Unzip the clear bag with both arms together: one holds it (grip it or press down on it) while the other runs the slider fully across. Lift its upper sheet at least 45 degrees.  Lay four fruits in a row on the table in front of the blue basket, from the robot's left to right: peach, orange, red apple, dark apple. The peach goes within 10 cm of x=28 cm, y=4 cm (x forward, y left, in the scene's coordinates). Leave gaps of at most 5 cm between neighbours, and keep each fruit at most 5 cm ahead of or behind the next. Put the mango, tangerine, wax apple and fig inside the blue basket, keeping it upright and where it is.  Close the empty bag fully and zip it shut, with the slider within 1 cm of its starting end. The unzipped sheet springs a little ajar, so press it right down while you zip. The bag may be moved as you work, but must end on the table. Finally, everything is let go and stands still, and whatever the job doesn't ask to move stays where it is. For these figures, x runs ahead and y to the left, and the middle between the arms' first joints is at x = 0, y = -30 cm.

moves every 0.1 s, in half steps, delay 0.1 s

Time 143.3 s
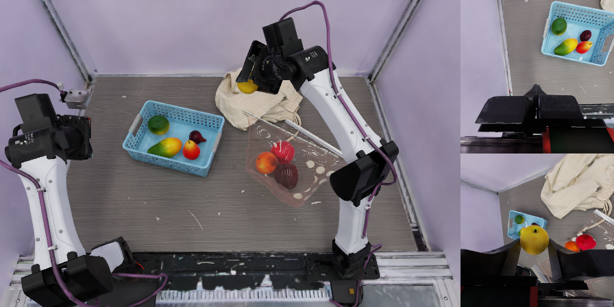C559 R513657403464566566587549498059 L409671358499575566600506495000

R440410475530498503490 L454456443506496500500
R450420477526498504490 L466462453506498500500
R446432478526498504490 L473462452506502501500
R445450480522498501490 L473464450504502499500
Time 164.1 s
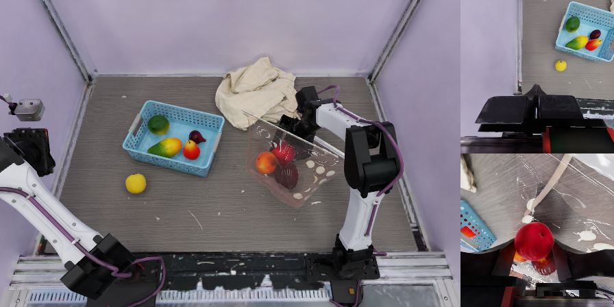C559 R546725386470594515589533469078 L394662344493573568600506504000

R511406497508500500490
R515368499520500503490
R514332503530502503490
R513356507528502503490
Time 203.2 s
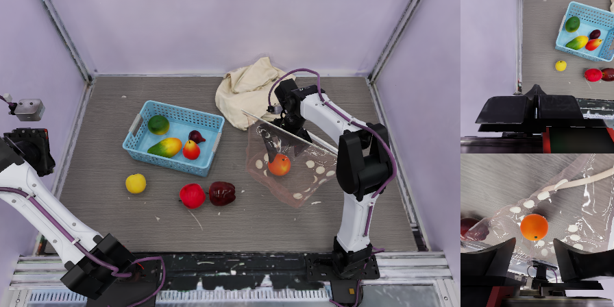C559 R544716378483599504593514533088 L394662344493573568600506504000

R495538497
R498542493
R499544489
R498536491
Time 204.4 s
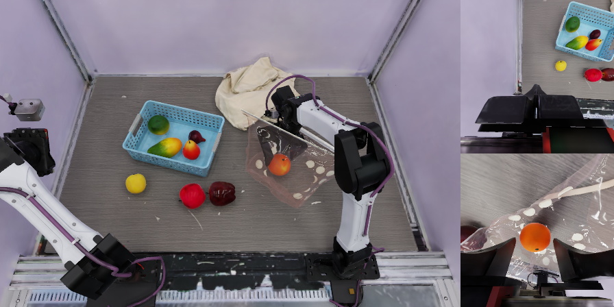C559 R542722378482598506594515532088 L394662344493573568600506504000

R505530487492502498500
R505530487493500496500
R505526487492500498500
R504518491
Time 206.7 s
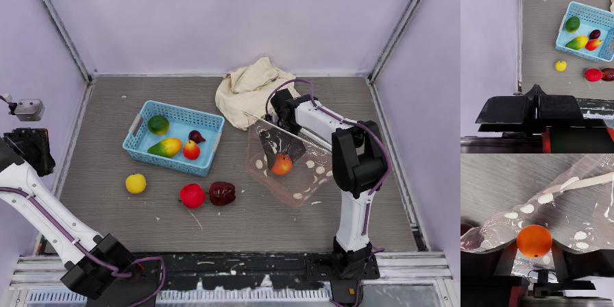C559 R543721376484599503594515531073 L394662344493573568600506504000

R504366550536500521490
R497368561537496524490
R490378564533494525490
R485368579536492528490
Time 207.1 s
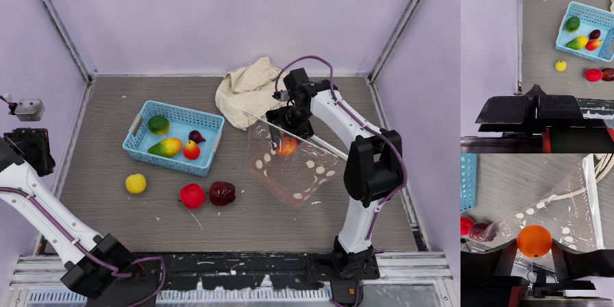C559 R545705384477595519593517532073 L394662344493573568600506504000

R474352588544492530490
R466356586547490528490
R450364576545488528490
R439368571545488526490
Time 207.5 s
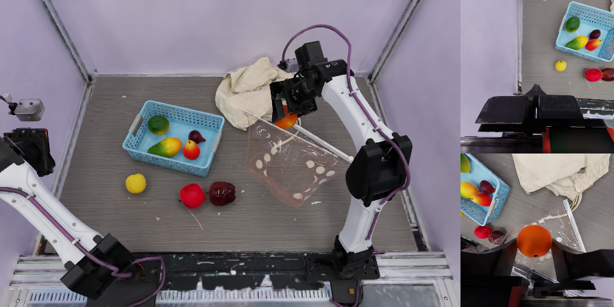C559 R542682398464584541590520538073 L394662344493573568600506504000

R421374563546486524490
R406378557548486524490
R378382542550484523490
R364382532552484521490
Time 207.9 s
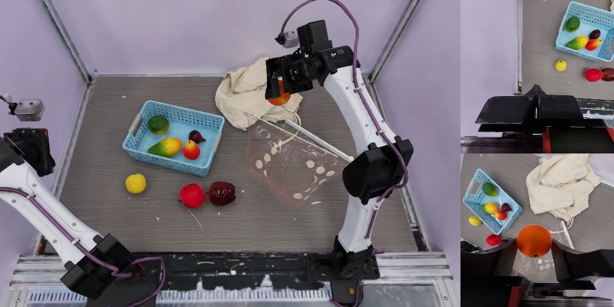C559 R532666405455571554586519547073 L394662344493573568600506504000

R371398522549486518490
R386412519546492513490
R401424517541496510490
R431436520533500510490
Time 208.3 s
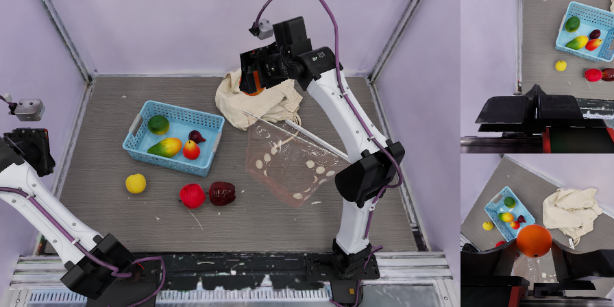C559 R514658404447560560580514558073 L394662344493573568600506504000

R429440513531500508490
R424448508531498508490
R408450498532496504490
R420454499527496507490
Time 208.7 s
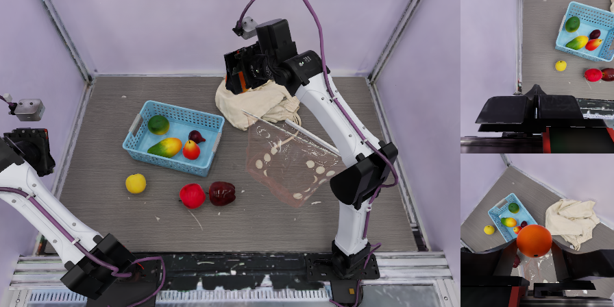C559 R506655402446556563579509560073 L394662344493573568600506504000

R422462497526496504490
R427470496526496502490
R416472489527496498490
R426470492524494502490
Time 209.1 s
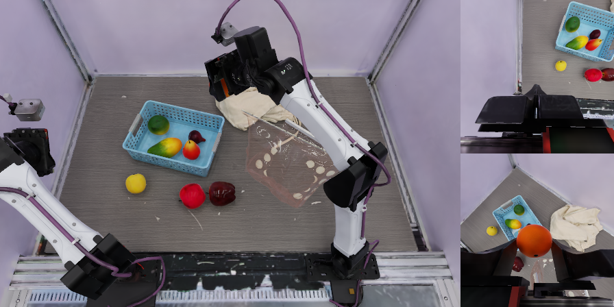C559 R494656398445554564577503564073 L394662344493573568600506504000

R427480486521494499490
R435488486519494497490
R429492480520494495490
R438488485519494499490
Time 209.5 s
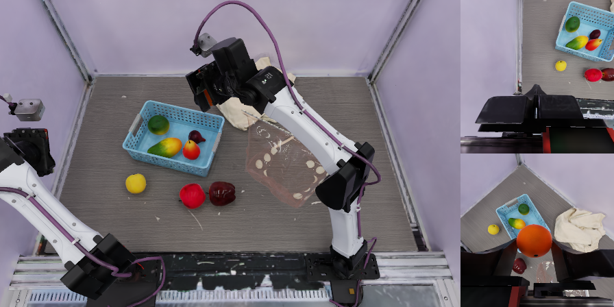C559 R484659393445555562573497568073 L394662344493573568600506504000

R437498478515492498490
R442504477514494495490
R438514474512494493490
R444512478512494495490
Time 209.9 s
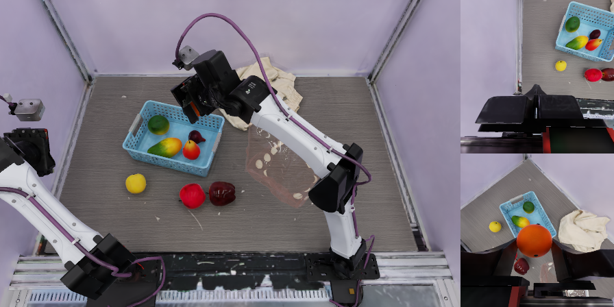C559 R476664387445558560569492571073 L394662344493573568600506504000

R447518472508492494490
R455520472506492493490
R453530466504492491490
R458524471506494493490
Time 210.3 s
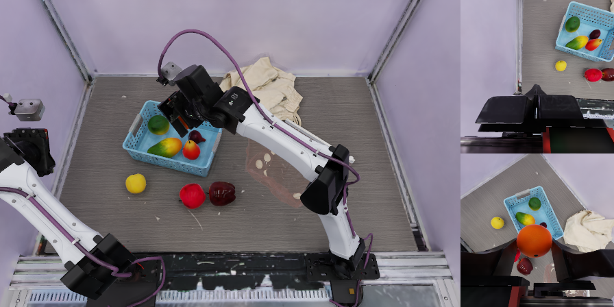C559 R470670381446562557565488575073 L394662344493573568600506504000

R457532467504492491490
R461536466502492490490
R460546461501492488490
R466540471500494490490
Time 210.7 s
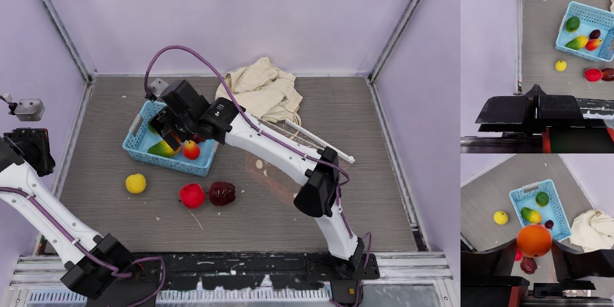C559 R464677374447566553561486578073 L394662344493573568600506504000

R467546467499492489490
R467548465498494491490
R465550460498492491490
R469540466500494494490
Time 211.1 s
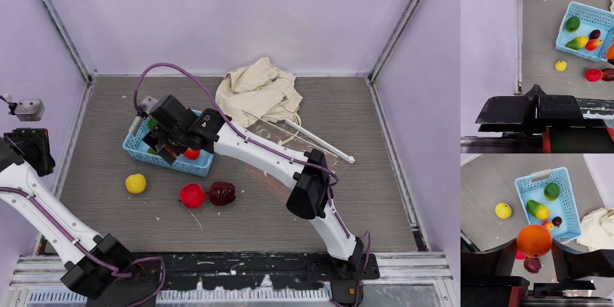C559 R461685369450572548556485581073 L394662344493573568600506504000

R470554462496494491490
R472564462495494488490
R471576458493494486490
R474562465494496490490
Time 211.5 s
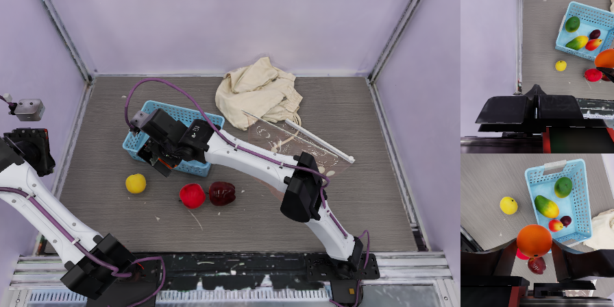C559 R457694363452577543551484585073 L394662344493573568600506504000

R474562463492496490490
R474558465492496492490
R472566462492496492490
R473550469493496496490
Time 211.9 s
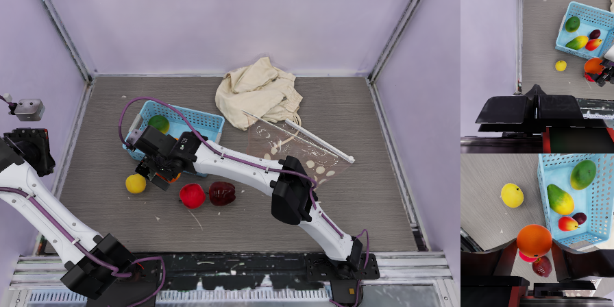C559 R456706358459583538547484587073 L394662344493573568600506504000

R472550470493496496490
R473544475492496498490
R474544481492496498490
R476544480492496498490
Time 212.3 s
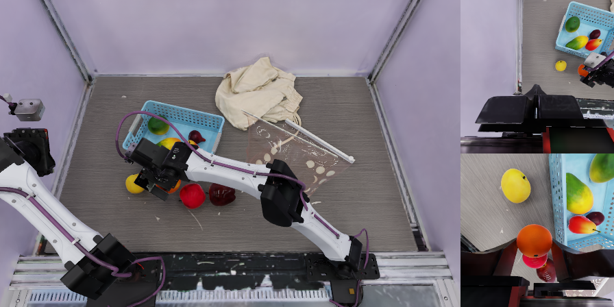C559 R454715354463587534544484588073 L394662344493573568600506504000

R476536480494496500490
R478518482495496503490
R477510486499496506490
R476508490498498508490
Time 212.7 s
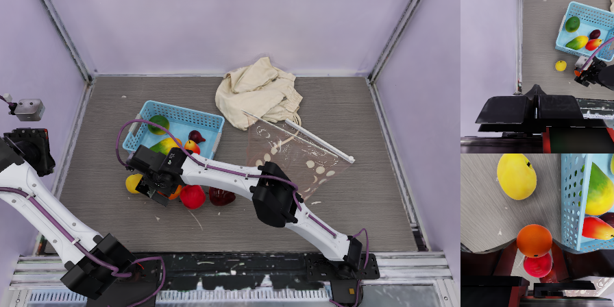C559 R454721353466589531542485589073 L394662344493573568600506504000

R477510492500498508490
R477516492500498508490
R479518493500498508490
R480520491500498506490
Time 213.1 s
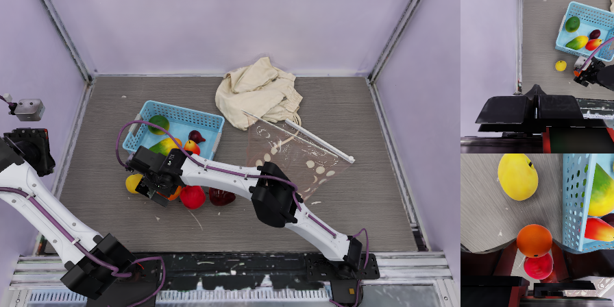C559 R454723353466589531542485589073 L394662344493573568600506504000

R479518493500498508490
R477512494500498508490
R479510493500498508490
R479502493500498508516
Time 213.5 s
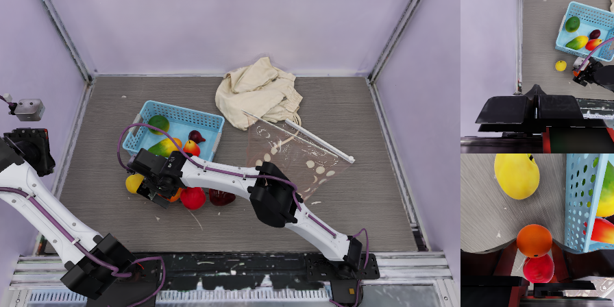C559 R454725353466589531542485590073 L394662344493573568600506504000

R479502493500498508516
R481502493500498506514
R481502493500498506500
R483502494
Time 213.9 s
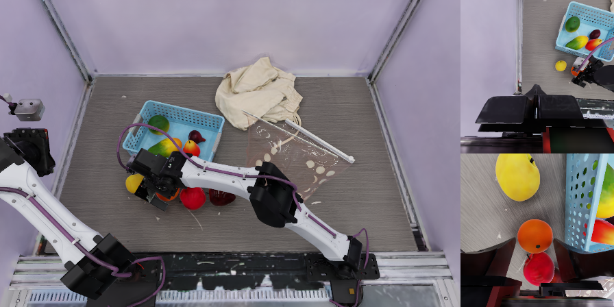C559 R453725353464588531542486590088 L394662344493573568600506504000

R487502493
R493504496
R498504500
R500504500
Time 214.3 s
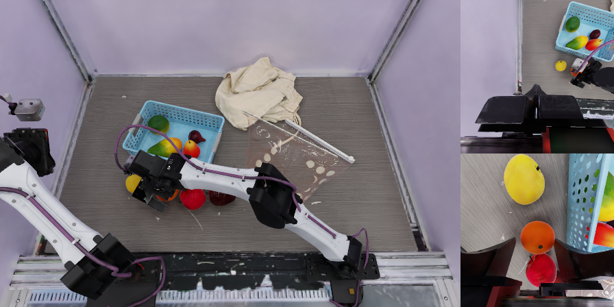C559 R451725352462587531541486590088 L394662344493573568600506504000

hold
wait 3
R501468502
R501438502
R500420502
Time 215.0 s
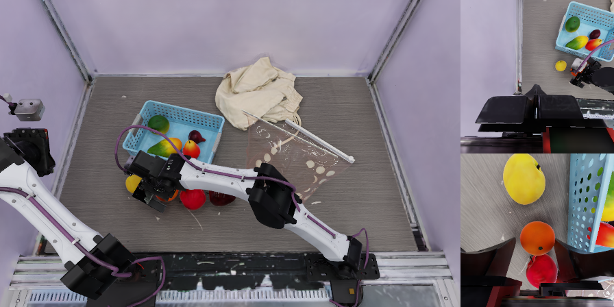C559 R451724352463588530542487590088 L394662344493573568600506504000

R521410499504502499460
R545418493506504493460
R569426486507506487460
R581404487513508491479
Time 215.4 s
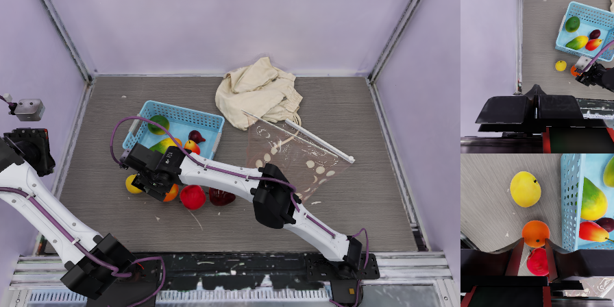C559 R453717352464588531542486590045 L394662344493573568600506504000

R586382486517508498485
R589374489520510501495
R566392498519508505500
R565402502520508503500
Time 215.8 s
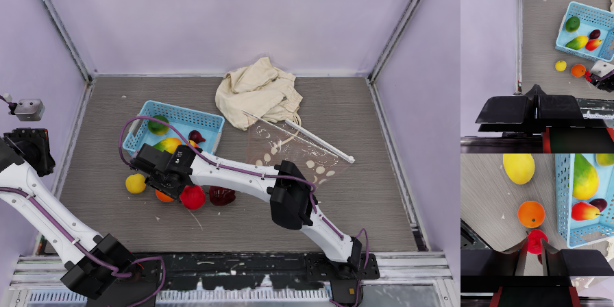C559 R464706348467588535544481588030 L394662344493573568600506504000

R572418499518508500500
R586420495519510497500
R569422496518508500500
R570410499520508503500
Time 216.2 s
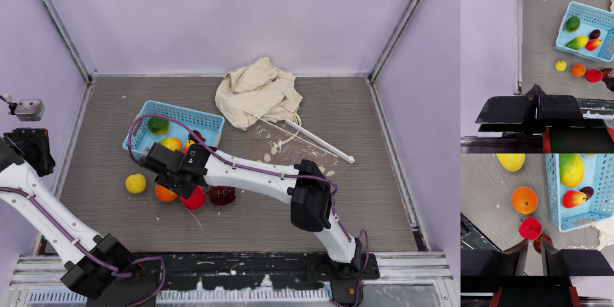C559 R473700346470587540545476586030 L394662344493573568600506504000

R579412499520510503500
R596416497519510499500
R579426499517510498500
R580424501519508499500
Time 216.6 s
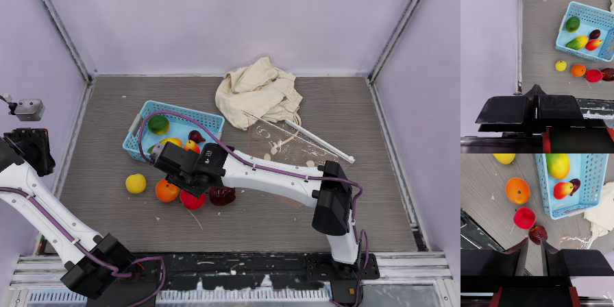C559 R480693345471585545547472584030 L394662344493573568600506504000

R586430501519508499500
R603432499517510496500
R586436501515508498500
R588430503516508500500 L529508507500506498500
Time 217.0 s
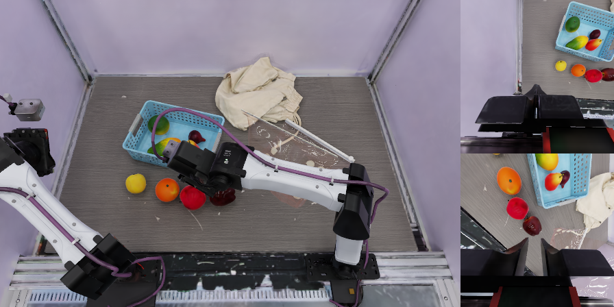C559 R491685343472582550549468581030 L394662344493573568600506504000

R594438505517508498500 L559514513502512499500
R611442503517510496500 L582520518503516497500
R592448504517508496500 L563514512504508499500
R594444511517508498500 L556510514506504500500
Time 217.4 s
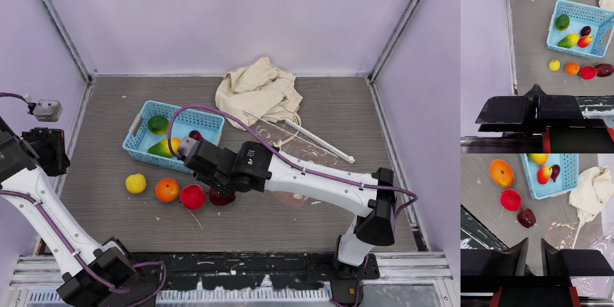C559 R501679342472580554551465579030 L406664346502572569600504493000

R598448514517508498500 L555514518504502499500
R614452516516508496500 L570520524505506497500
R597456516516508496500 L551514519
R594458529515508498500 L547510520507498498500
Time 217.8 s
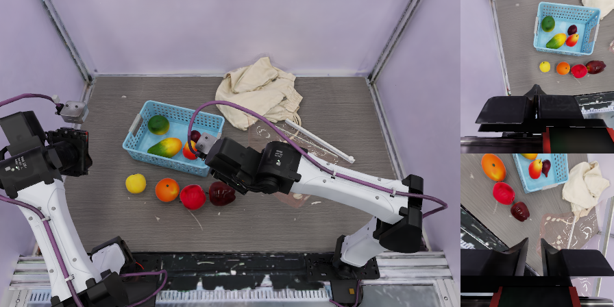C559 R510674341471577557553464577030 L416667348508571570599503485000

R593468542515506498500 L550510525506496500500
R602476552514506495500 L567516529507502498500
R578476542513502497500 L550512523506498500500
R553472536510498500500 L543508525509494498500
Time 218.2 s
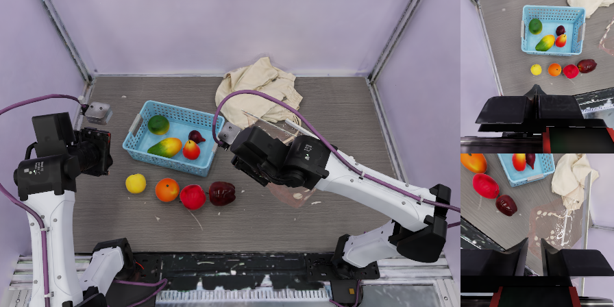C559 R522671347475575561557460572030 L428669350514571569597502478000

R535478535508494500500 L549506529509496498500
R535486542506494500500 L568510533509500498500
R533488535506496500500 L551508527509498498500
R534486531504496501500 L548508532509496498500
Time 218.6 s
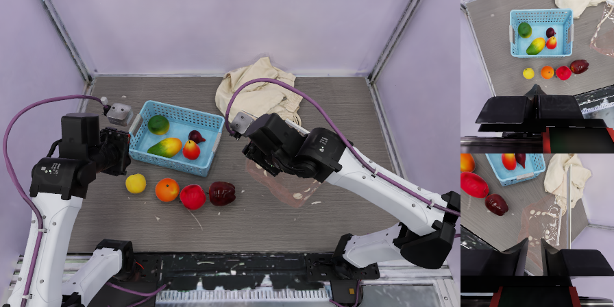C559 R528669353476574563557459571030 L441672352521570569595501469000

R536482530 L551510535509496496500
R545480536502498500500 L569514538511500497500
R536480528 L558510533509500496500
R537480526502496500500 L555510534511498497500
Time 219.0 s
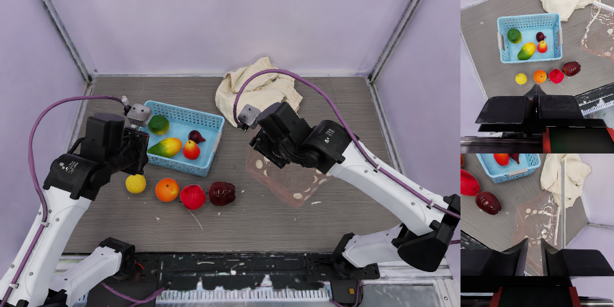C559 R532670357477575561558460571030 L449674354525569568594500465000

R540478529500496502500 L559508537511498497500
R553478536498498501500 L575510539514504495500
R543476527 L560508533509502496500
R541484525496494499500 L559508535512500495500
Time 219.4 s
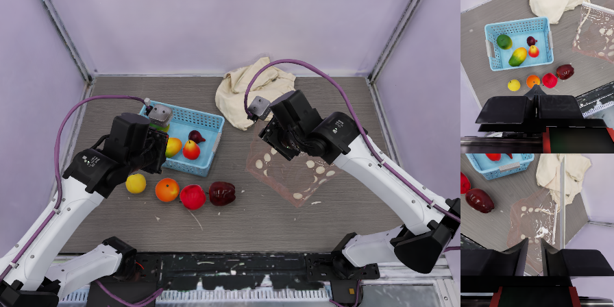C559 R538669362477577560559462571030 L460677357530568568591500460000

R543492525493494496500 L565506537512502495500
R554496532489496495500 L582510537512506493500
R545498526491498496500 L564510532510504494500
R544504523491496496500 L564510534512502495500
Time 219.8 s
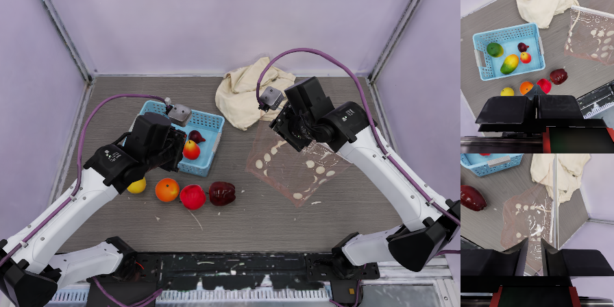C559 R546669368479580557561465571030 L472680360535566566588499453000

R546508522491494496500 L568508533514504493500
R556510530489496495500 L584510535514508493500
R547506526491496496500 L567510531512506495500
R544510523491494496500 L567508531512504493500
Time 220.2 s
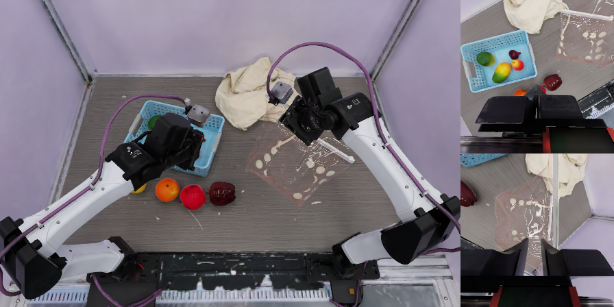C559 R553672373482583552562468572030 L483683363540564565585499447000

R544516521491492496500 L572504532513506491500
R553520526488494497500 L588506534513508491500
R546514522491496496500 L571504530512506493500
R540518520490494498500 L573496530513506491500
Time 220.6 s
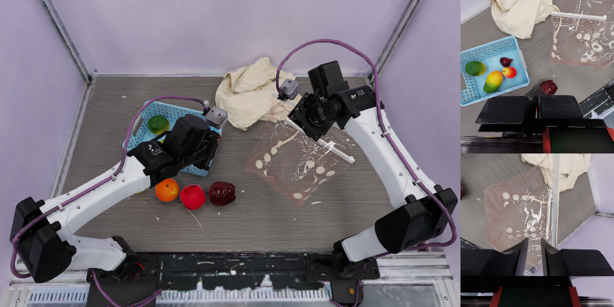C559 R559676377483586548562471573030 L491687365544564563582499443000

R539522518490494498500 L580480534515508487500
R548528522488496497500 L596480538518512486500
R543522517490496498500 L581478532515508487500
R539526516490496498500 L583480531515510487500
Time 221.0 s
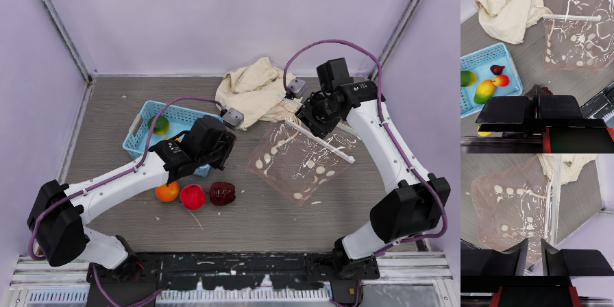C559 R565681380485589542562475574030 L502691368548563562579499439000

R537528515492494498500 L587476532517512488500
R545536517490496498500 L604476536518516486500
R537530515492496498500 L583478529515512489500
R534538513490496498500 L584482525515514489500
